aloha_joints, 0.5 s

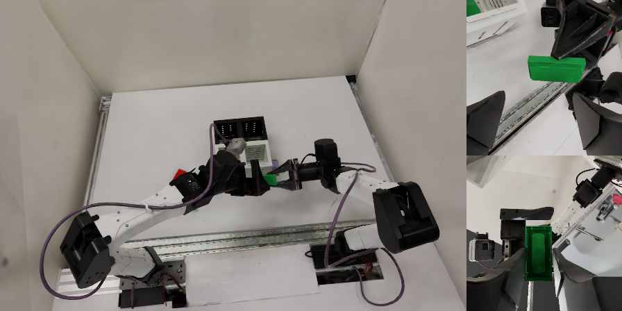R joints 10 77 28 9 -70 104, 212 -90 176, 8 97 -22, -80 -7 -60, 31. L joints -56 75 55 -15 2 -44, 191 -36 188, 43 -70 -57, -39 -71 58, 84. Camera -184 49 966, 53 -3 -85, -10 -100 -2
[-0.984, 1.312, 0.958, -0.256, 0.032, -0.774, 0.97, 0.180, 1.342, 0.489, 0.152, -1.228, 1.814, 0.36]

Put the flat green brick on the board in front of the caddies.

[-0.990, 1.299, 0.970, -0.216, 0.027, -0.778, 0.98, 0.180, 1.342, 0.489, 0.152, -1.228, 1.814, 0.24]
